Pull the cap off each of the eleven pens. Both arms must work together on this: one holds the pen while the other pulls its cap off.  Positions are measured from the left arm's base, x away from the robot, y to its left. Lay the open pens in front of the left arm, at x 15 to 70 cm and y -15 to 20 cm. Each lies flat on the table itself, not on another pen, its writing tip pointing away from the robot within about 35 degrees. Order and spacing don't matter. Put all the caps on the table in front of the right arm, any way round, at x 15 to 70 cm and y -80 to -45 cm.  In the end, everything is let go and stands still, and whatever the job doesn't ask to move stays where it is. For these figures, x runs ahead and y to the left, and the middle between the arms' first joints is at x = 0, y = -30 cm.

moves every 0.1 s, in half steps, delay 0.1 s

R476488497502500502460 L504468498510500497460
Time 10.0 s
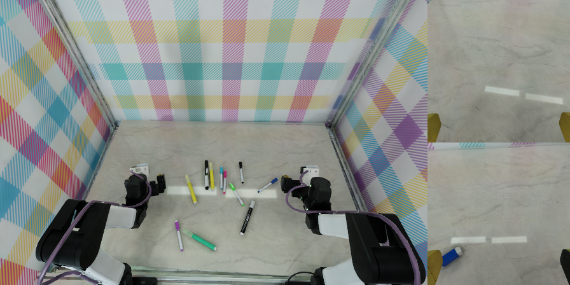C551 R579697362503546589600505495093 L428703368487550586599501514094

R452474495504500504460 L510436497520500495460
R444470493484496509467 L542430454511498485460
R458466492465498514488 L571432412501496476477
R476466497449500515494 L595464373482496467486
R476476493437498515500 L586500353462492462500
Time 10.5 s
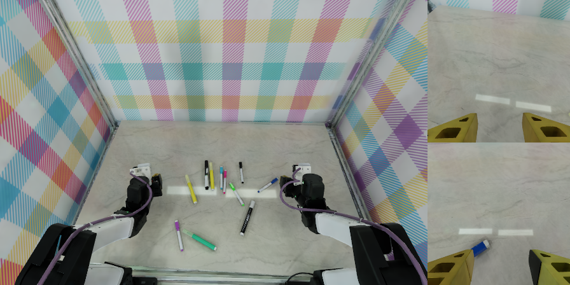C551 R570693362497552585600508499043 L438690362495543590599491510034

R473500475425494516500 L574534340444490461500
R468516462419490518500 L569544334436488461500
R464522456415490519500 L571530336434488461500
R463526452413490519500 L572516338434488461500
R463520448413490519500 L552524355433486476500
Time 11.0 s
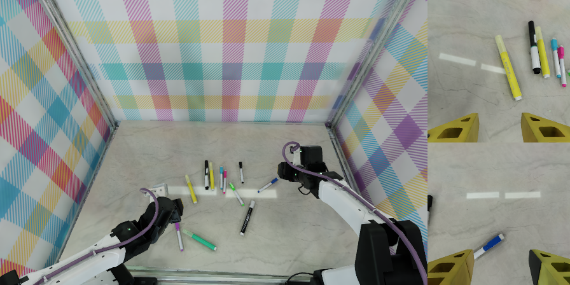C551 R566687366490579561599514498043 L462691331518566573594467507033

R463510448415490521500 L539536368433484486500
R465506446421490520500 L507558411444482507500
R467502442427490518500 L485574445455484524500
R461496438441492515500 L477552473471486524500
R453486440455492514500 L485518487485492513500
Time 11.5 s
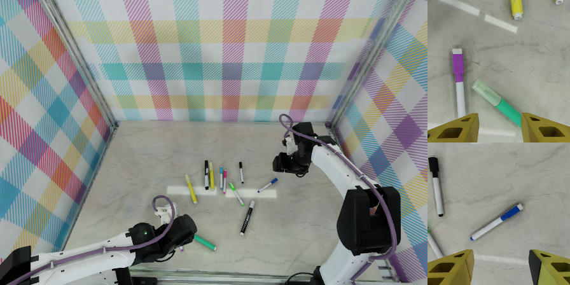C551 R561688365480594527598522496043 L470699312519585549592468521033

R463486450469494512500 L494492496494494502500
R470488462476496509500 L498486500
R483496473482498507500 L496488500
R487498479484500505500 L494488500
R489498483488500505500 L494488500
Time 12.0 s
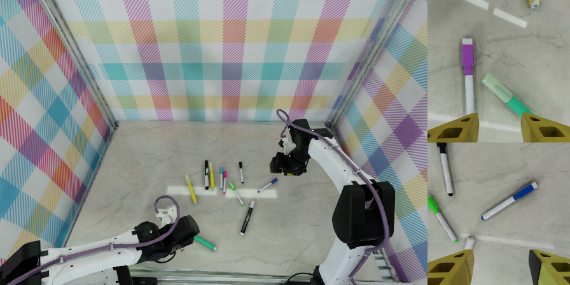C551 R557686360476596513597525496043 L469703311514589544593473525033

R489496485490500505500 L494488500
R487496487490500505500 L494488500
R487496487490500505500 L494488500
R489496487490500505500 L496490500
R487496487490500505500 L496494500
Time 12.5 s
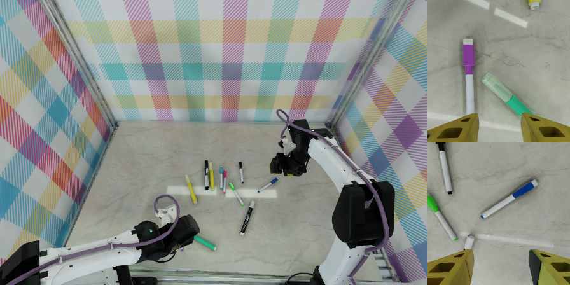C551 R557686360476596512597525496043 L469702311513589544593474525033

R487496487490500505500 L496498500
R487496487490500505500 L496498500
R489496487490500505500
R489496487490500505500
R489498489492500504500
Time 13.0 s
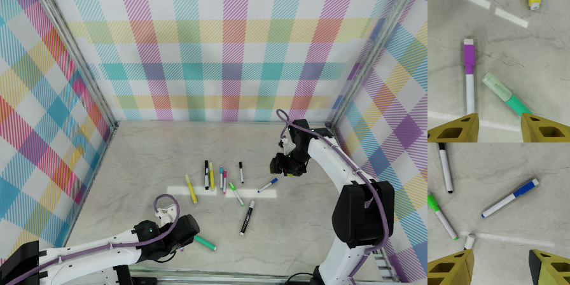C551 R557686360475596512597525496043 L469702311513589543593474526033

R491498490492500504500
R491498490492500502500
R492498492492500502500
R492498492494500502500
R492498492494500502500
R494498492494500502500
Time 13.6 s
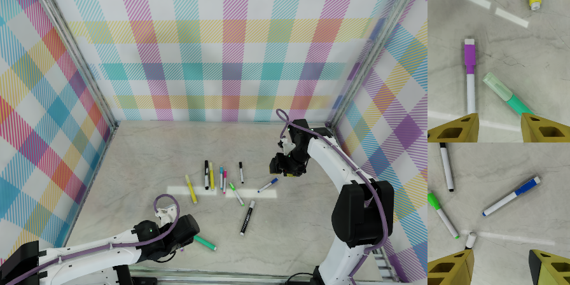C551 R557686359475596511597526496043 L469702310513589543593474526033

R494498492494500502500
R494498492494500502500
R494498492494500502500
R494498492494500502500
R494498492494500502500
R496500494
R498500496
hold
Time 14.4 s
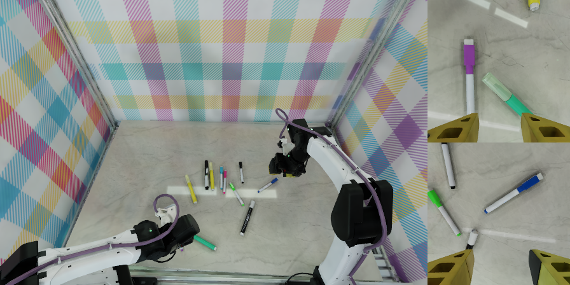C551 R556686359474596509596526495043 L469701311513589543593474526033

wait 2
L502506502
L504512502498500502500
L506516502496500504500
L506522502496502506500
L508526502494502506500
L510524501496502504500
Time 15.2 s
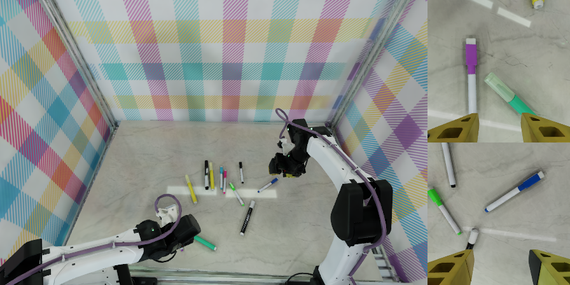C551 R556686359474596508596526495043 L468703311511590543593476526033

L510522501496500504500
L508522500496500504500
L508522500496502504500
L506522500496502504500
L506524500496502504500
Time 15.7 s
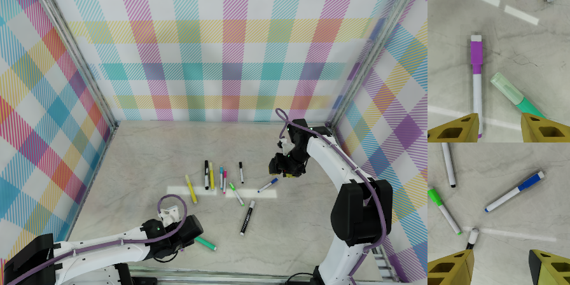C551 R556686359474596508596526495043 L468706310506591540594481527033

L504524498494502506500
L502526498494502506500
L502526496494502508500
L502526496494502506500
L500526496494502506500
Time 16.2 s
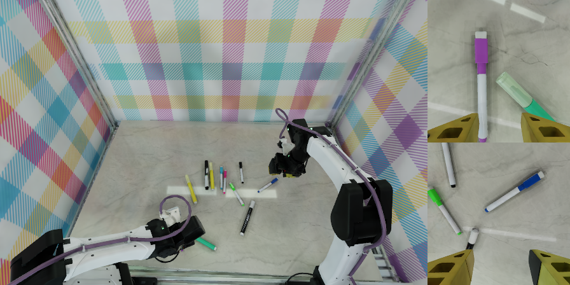C551 R556686359474596508596526495043 L467709310502593538595487527033

L500526496494502506500
L500526496494502508500
L498530494492500508500
L498528494492500508500
L498526494494502508500
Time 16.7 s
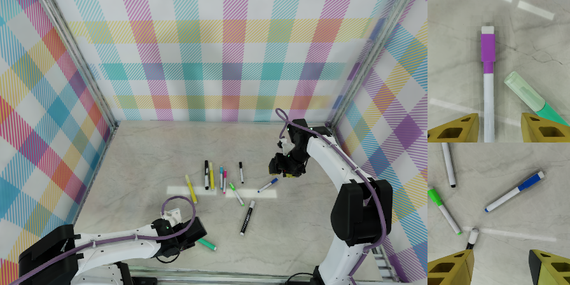C551 R556686359474596508596526495043 L466712309497593535596492528033

L498526494494502506500
L496526494492502508500
L494528494492502508500
L492530492493500510500
L494528492492502508500
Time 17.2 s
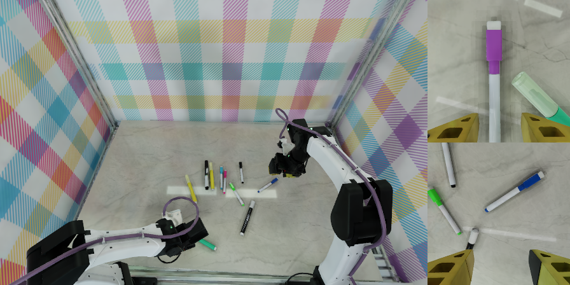C551 R556686359474596508596526495043 L465715309493594533596497528033

L493530490493502510500
L493528490493502510500
L491530490493502510500
L491528490493502510500
L500500500500500500500
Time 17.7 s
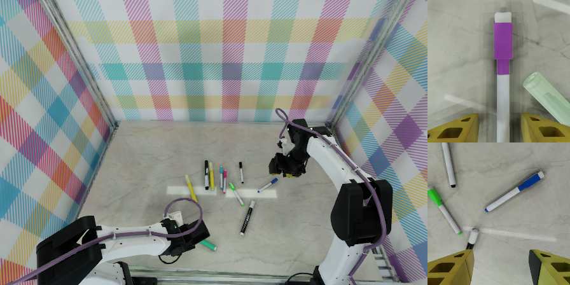C551 R556686359474596508596526495043 L464718308489594531596502528033

L500500500
hold
hold
hold
L498504498498500502468
L496506498498500502468
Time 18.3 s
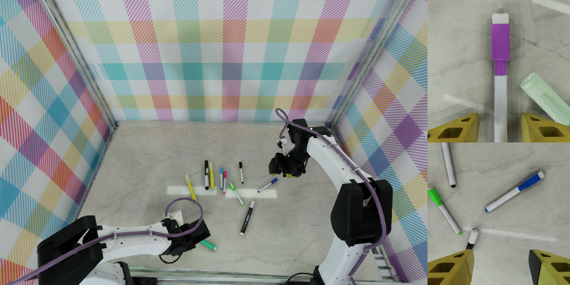C551 R556686359474596508596526495043 L464718308489594531596502528023

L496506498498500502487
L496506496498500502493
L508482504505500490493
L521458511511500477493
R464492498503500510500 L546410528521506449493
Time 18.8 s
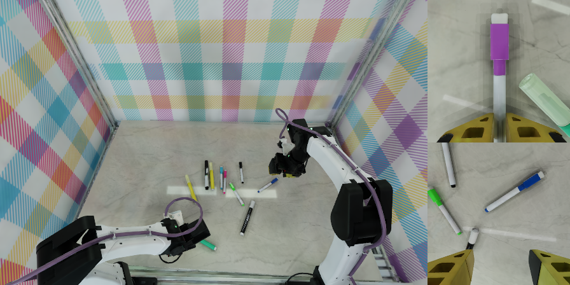C551 R556686359474596508596526495043 L465716309491594532596499528008

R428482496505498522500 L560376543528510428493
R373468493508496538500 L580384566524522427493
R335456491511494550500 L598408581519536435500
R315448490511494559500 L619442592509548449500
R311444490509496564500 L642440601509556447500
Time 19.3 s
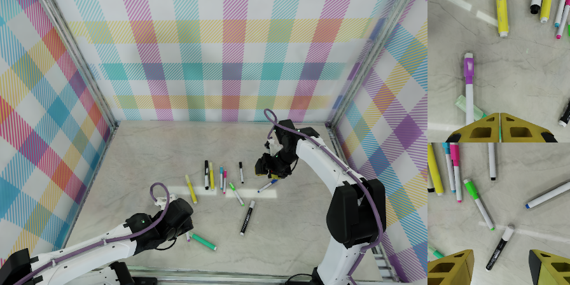C551 R538684357460591505591541498043 L473695321527584547588458524000

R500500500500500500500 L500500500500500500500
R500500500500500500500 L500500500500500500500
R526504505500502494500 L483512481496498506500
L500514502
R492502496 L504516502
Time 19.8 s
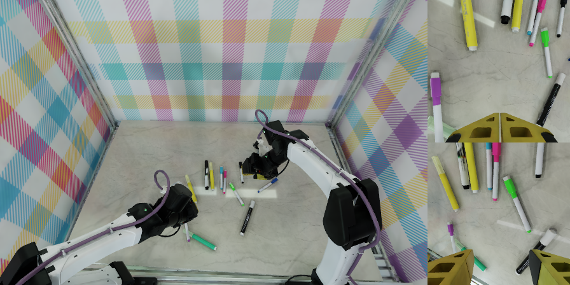C551 R528682356450586505586550497043 L478692328536581546586452519000

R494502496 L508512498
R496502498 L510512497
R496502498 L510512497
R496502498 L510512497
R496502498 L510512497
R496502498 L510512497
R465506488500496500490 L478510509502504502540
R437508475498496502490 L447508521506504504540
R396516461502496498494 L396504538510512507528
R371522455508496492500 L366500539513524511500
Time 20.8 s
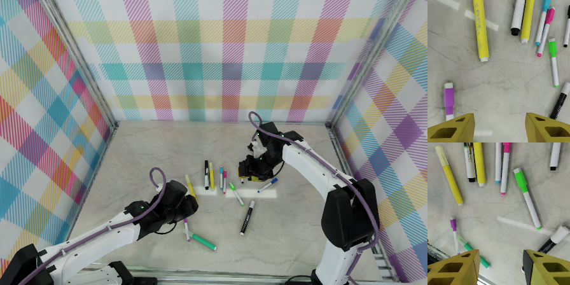C551 R521682352449586502586551500033 L471692332532582548586453522040

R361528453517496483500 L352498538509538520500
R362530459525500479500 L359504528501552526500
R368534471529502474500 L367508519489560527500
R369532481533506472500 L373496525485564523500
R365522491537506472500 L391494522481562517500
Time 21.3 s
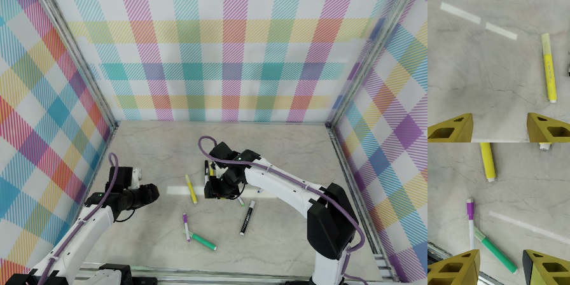C551 R491688336460592501591540515033 L434691343521585548592467519042

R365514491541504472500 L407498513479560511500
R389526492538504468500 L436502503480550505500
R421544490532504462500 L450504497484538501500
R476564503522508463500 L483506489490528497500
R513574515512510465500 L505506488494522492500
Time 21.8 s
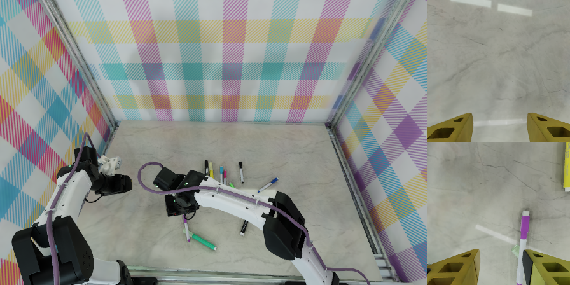C551 R462692329470594515593525527033 L412689349519592534598479504042

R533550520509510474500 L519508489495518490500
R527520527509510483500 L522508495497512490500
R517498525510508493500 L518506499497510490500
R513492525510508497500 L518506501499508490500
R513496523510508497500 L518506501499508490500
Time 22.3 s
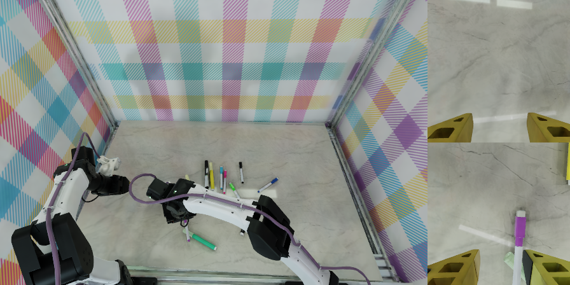C551 R462702327484597517596512527033 L411689348519593532598481498042

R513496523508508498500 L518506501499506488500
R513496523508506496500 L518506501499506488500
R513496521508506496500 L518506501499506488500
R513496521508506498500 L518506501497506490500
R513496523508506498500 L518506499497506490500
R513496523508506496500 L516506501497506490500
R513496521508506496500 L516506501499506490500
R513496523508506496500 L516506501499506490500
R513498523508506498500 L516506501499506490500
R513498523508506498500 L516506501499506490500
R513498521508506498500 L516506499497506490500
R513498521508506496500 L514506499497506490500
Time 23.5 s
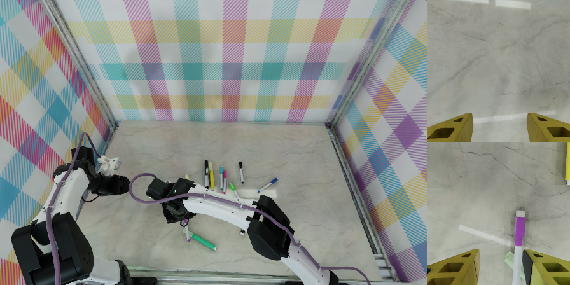C551 R462702327484597517596511527033 L411689348520593532598480497042

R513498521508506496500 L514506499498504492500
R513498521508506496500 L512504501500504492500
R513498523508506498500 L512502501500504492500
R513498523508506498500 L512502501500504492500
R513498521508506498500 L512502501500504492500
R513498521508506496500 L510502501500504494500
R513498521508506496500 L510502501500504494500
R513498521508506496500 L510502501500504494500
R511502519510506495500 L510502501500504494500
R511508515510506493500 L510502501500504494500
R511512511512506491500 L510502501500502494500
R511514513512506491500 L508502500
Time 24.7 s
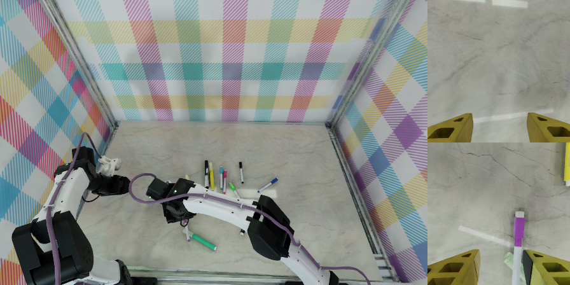C551 R462701328484597518596511526033 L412690348523592531597478496042

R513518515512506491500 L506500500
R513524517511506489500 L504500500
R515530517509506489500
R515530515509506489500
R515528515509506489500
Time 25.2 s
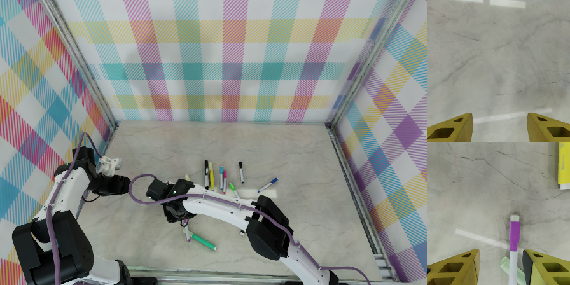C551 R463703329487597520596508525033 L413690348524592531597477495042

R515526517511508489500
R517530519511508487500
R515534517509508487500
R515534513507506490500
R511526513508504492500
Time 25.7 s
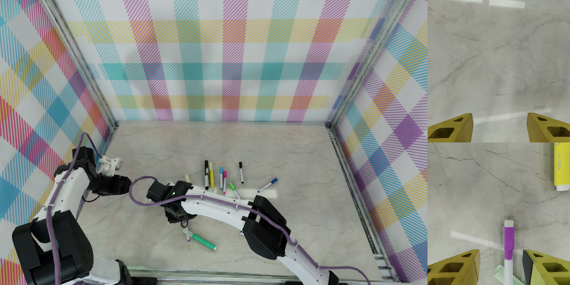C551 R464706329490597521597505524033 L413690348524592531597476495042

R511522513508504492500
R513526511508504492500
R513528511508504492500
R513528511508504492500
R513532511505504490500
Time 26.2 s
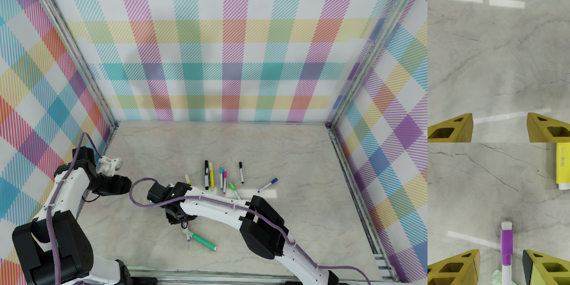C551 R465709329492598521597503524033 L413690348524592531597476495042

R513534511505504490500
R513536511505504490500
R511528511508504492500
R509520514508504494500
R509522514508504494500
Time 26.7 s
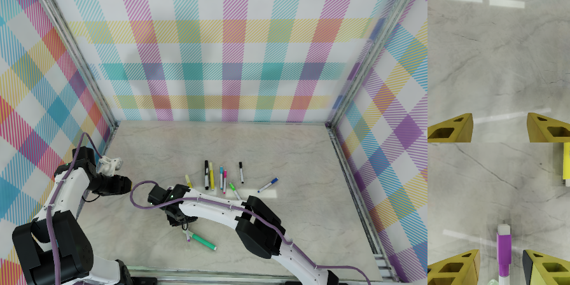C551 R465713329496598519597500523033 L413690348524592531597476495042

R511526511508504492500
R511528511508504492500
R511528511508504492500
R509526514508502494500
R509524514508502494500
